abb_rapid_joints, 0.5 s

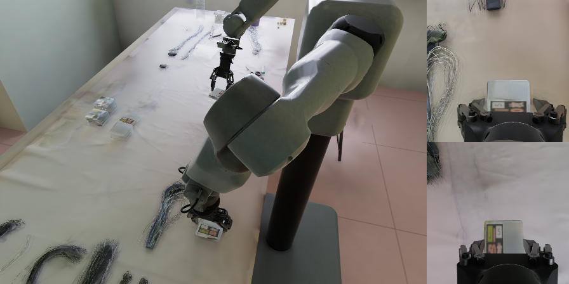R joints 53 21 -127 98 47 -12 -33, 392 -331 79, 10 33 -94, 96 -28 0, 70. L joints 138 23 -50 -109 -22 15 23, 249 331 14, -1 -20 -98, -100 6 0, 89. Camera 120 831 824, 18 -73 -66, -97 -26 1
T_ROB_R: MoveAbsJ [52.7,20.5,-127.1,98.1,47.1,-11.5,-33.4], vmax, fine, tool0;
T_ROB_R: g_MoveTo 69.5;
T_ROB_L: MoveAbsJ [138.3,22.5,-49.9,-108.7,-22.3,14.8,22.7], vmax, fine, tool0;
T_ROB_L: g_MoveTo 88.6;

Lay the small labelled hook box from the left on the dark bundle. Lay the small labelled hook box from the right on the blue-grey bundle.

T_ROB_R: MoveAbsJ [49.5,22.7,-123.5,105.4,48.4,-16.9,-27.5], vmax, fine, tool0;
T_ROB_R: g_MoveTo 53.8;
T_ROB_L: MoveAbsJ [138.3,22.4,-49.9,-108.6,-22.3,14.2,22.7], vmax, fine, tool0;
T_ROB_L: g_MoveTo 60.4;
